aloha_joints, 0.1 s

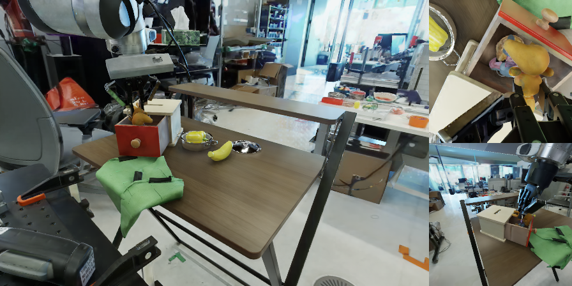R joints -12 32 32 -126 -24 167 -37, 557 260 127, 18 24 -95, -95 30 -10, 22. Camera 239 -348 323, 66 64 -40, 71 -71 3
[-0.209, 0.556, 0.556, -2.197, -0.423, 2.907, -0.647, 0.25]

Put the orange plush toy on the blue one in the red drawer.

[-0.136, 0.614, 0.483, -2.151, -0.459, 2.934, -0.604, 0.00]
